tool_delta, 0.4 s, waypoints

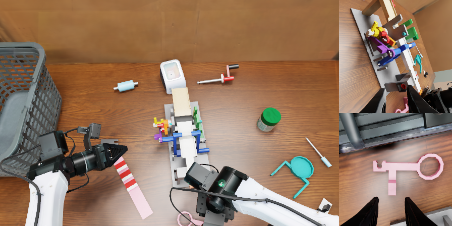R 116 779 77, -5 99 -16, -98 -2 22, 31. L -152 670 242, 79 40 46, 55 -80 -24, 24. Camera 866, -1 88 48, 100 1 0

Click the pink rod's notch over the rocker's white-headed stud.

R488498568501501501501 L500500500500500500501
